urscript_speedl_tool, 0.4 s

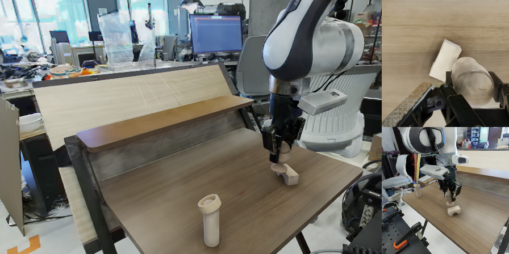R 219 309 567, -1 100 0, -80 -1 -60, 49. Camera 389, -1 36 93, 100 4 0

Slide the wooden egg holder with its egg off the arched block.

speedl(in_tool([0.007, 0.090, 0.039, 0.00, 0.01, 0.01]), a=5)
rq_move(230)
